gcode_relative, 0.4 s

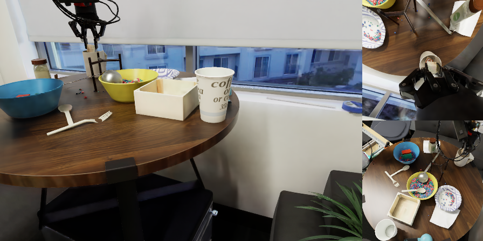R 605 445 123, -2 -1 -100, -72 69 0, 33. Camera 153 -481 245, 64 64 -42, 70 -72 -2

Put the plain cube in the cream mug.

G91 G1 X0.5 Y0.0 Z-14.7 A0.0 B0.0 C0.0 S0.0
